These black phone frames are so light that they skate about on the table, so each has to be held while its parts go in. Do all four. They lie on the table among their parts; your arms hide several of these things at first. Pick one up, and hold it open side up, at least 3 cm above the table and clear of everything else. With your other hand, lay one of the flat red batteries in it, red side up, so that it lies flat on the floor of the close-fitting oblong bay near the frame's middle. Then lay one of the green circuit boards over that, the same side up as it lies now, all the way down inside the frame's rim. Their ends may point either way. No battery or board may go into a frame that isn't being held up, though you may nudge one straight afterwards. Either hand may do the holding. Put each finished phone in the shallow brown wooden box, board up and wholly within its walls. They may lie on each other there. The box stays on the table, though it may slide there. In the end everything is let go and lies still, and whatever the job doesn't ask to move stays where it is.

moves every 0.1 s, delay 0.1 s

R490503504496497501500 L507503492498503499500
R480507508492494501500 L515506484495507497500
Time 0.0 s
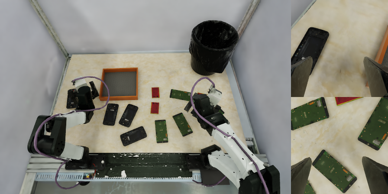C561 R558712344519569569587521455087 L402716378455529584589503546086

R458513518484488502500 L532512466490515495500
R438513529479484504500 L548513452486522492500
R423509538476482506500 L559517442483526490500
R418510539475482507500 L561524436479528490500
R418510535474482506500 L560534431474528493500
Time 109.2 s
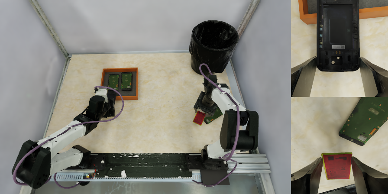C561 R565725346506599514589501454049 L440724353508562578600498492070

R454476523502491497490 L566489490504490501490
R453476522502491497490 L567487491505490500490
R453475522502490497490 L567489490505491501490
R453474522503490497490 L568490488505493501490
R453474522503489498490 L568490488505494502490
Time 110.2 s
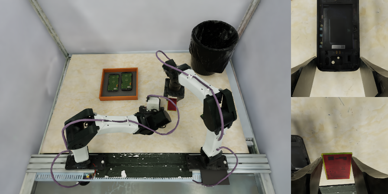C561 R525715364501598518600501490049 L502724340511563577599495490070

R447487507502496498490 L495491501505496505490
R452493502 L493490503506497505490
R458497501502502498490 L494490503506497505490
R475499501502504498490 L495490503506498505490
R488499502503505498490 L495490503505498505490
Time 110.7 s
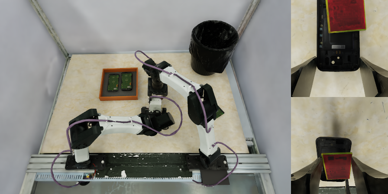C561 R505717366500598518600501500049 L503725340509563577600496492070

R497495503503505499490 L496491502505499504490
R500491504504504499490 L496494502504499503490
R500491503503503499490 L497498501502499502490
R500491503503503499490 L498499501
R500491503503503499490
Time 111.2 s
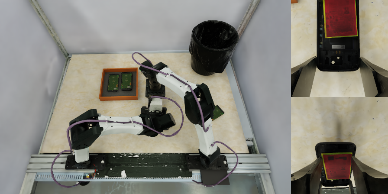C561 R503718366501599517600500498049 L502722340505560580600500493070

R500491503503503499490
R500491503503503499490
R499491502503502500490
R498492502
R498494500
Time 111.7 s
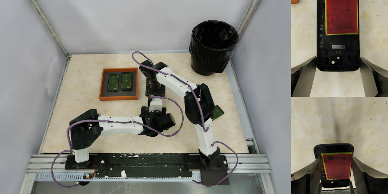C561 R504718367502598519600499495049 L502722340505559580600501494070

R498494500
R499495500
R500495500
R500496500
R500496500
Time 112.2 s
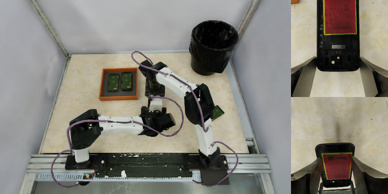C561 R503717367502598520600499495049 L502722340505559580600501494070

R500496500
R500496500
R500496500
R500497500
hold
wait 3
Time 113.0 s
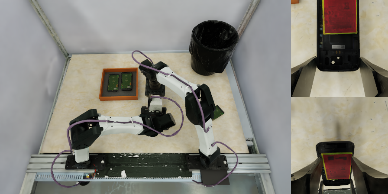C561 R503716367502598521600499495049 L502722340505559580600501494070

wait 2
R499503497
R499504494
R498508489500501500490
R498512485
R499514485
R499515490
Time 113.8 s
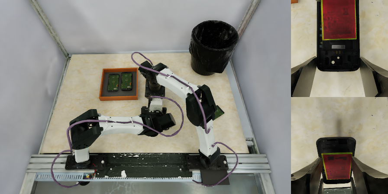C561 R503716364502598520600499495049 L502722340505560580600500493070

R499512497
R500510499
R500509499
R501508499
R501508498
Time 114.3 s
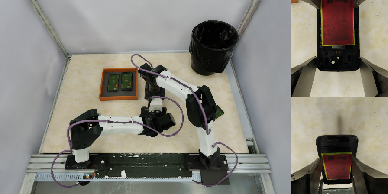C561 R502718363501598520600500495049 L502722340505560580600500493070

R501508498
R501507498500501500514
R501505499501501500513
R500502500501501500511
hold
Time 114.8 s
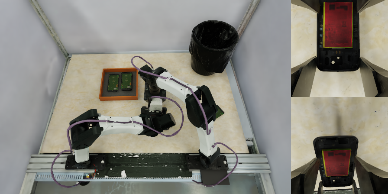C561 R503720362502598520600499494060 L502722340505560580600500493070

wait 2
R501495504
R501490506
R516484509 L500499500502500492490
R530479512 L501499500503500485490
R555485508499505500500 L500499500505499473490
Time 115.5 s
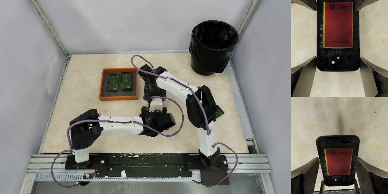C561 R503718363502598522600500493060 L503723340506559580600498493070

R576491504499509500500 L501493500507498463490
R587505493497516499526 L508483502510498463490
R585515490497519500526 L514478505512497467490
R579521491497522501519 L516477507519496484490
R577523492498523501500 L510480506526493499490
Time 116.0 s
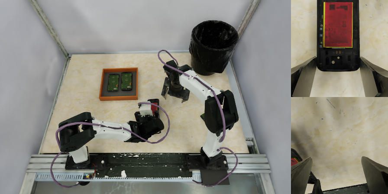C561 R533716362508598520596498472085 L501726339521550584596471494070

R577522494499524502500 L503483506532492512490
R577521494499525503500 L497490503534492521490
R577521494500525503500 L494488506526493518490
R577521494499524503500 L493482507517494513490
R576522492499523503500 L492482505499496510490
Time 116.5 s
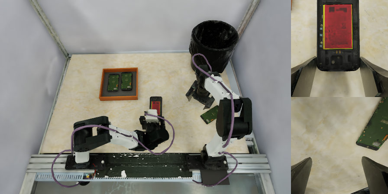C561 R566724358515598515578497438085 L504726340514526596598485490070

R576522492499522503500 L494486503485498511490
R564522493499518504500 L493491501473500512490
R552523493498514504500 L489496497465501513490
R527521495497506505500 L482503494469501513490
R509517498497500505500 L481508489475502512490
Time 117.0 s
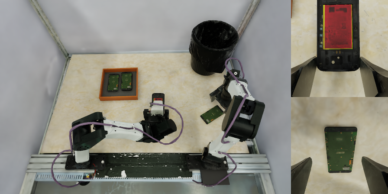C561 R594728355520597511554499416085 L508720343510543590599491493070

R499513500497497504500 L481511486484502510490
R497512500497497504500 L484508488490502507490
R497512499497497504500 L490501492494501504490
R497512499497497504500 L494497495497500502490
R497510499497498504500 L496495497
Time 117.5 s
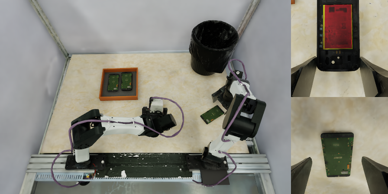C561 R595729355519598511553499416085 L503724341506559581600500493070

R498506500498498503500 L497494498
L498494500
R500498501 L499494500
R501497501 L500494501
R501497501 L501495501
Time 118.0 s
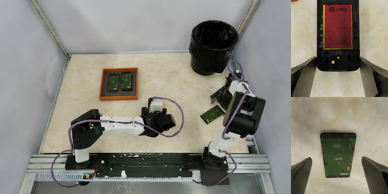C561 R594732355515599508556499417085 L502723340504560580600501494070

R501497501 L501497501
R501497501
R501497501
R501497501
R501497501
R501498501
hold
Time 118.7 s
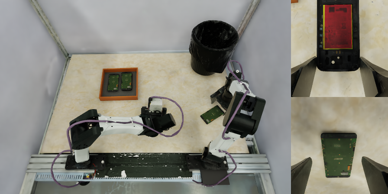C561 R594732355515598509556499417085 L502722340505560580600500494070

hold
hold
R502503499500501499496
R504507499
R505512499500502499500
R505515500
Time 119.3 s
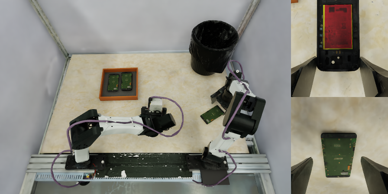C561 R594732355515598509556499417082 L502722340505560580600500494070

R505518499
R503521498
R502519496
R500520494
R499521492
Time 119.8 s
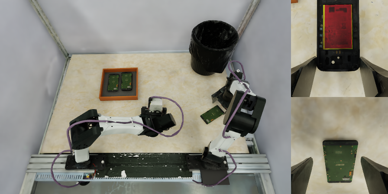C561 R596734357516598511555500416082 L502722340505560580600500494070

R499523491
R499521491
R499518491
R499515491
R498514491
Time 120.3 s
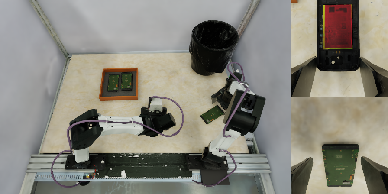C561 R597736357516598511555500416082 L503722340505559580600500494070

R498514490
R498514490
R498512491
R499507495
R501503499
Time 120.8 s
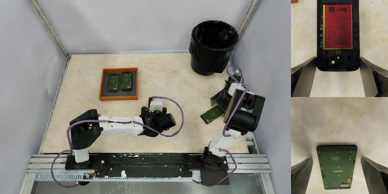C561 R596739355515598509554499416082 L503722340505559580600500494070

R501502500
R501502500
R501502500
R501502500
R501502500
R501502500
R501502500
R501502500
R501502500
R501502500500501499468
R501502500500501499468
R501502498500501500477
R500502497499500500489
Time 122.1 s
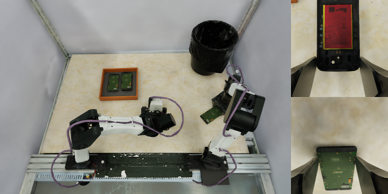C561 R596739356516598510554500416063 L503722340505559580600500494070

R500502497499500500489
R500502497499500500489
R500496497
R500490497
R489478499499497500490
R479467501499493500490
R455460507500485499490
R435454516502477499490
R422452525505472500490
R419452527505472501490
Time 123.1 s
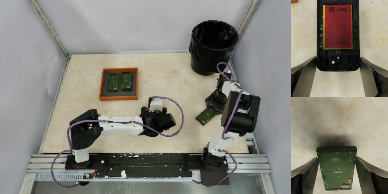C561 R583734355515599508567496426063 L503722340505559580600500494070

R420454524504473501490
R420455521504474501490
R418457519503474501490
R418462517501474501490
R418465516500474501490
